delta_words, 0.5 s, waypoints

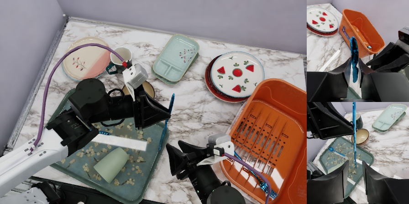R 58 523 81, -39 21 90, 88 37 30, 34. L 29 491 163, 98 11 19, 22 -53 -82, 17. Camera 751, -1 93 36, 100 1 0

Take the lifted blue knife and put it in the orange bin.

R right 2 up 12 away 4 tipaway 3 cw 2 tipleft 2 open 1 L close 17
